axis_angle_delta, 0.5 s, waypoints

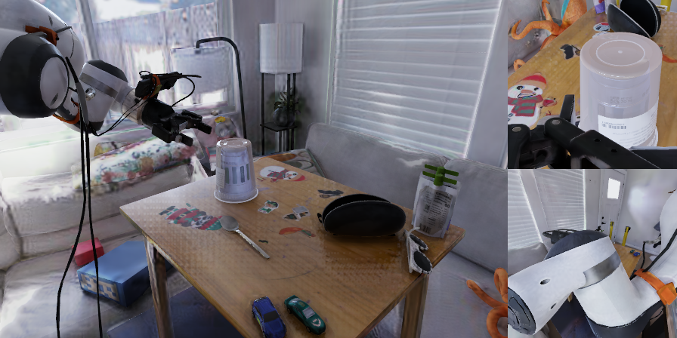R 615 231 146, 37 -86 -35, -92 -38 -6, 89. Camera 133 -449 392, 65 66 -38, 71 -71 -3

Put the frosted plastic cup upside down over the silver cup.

position: 0.0 0.2 0.7; rotation: -0.73 0.59 -0.33 1.8
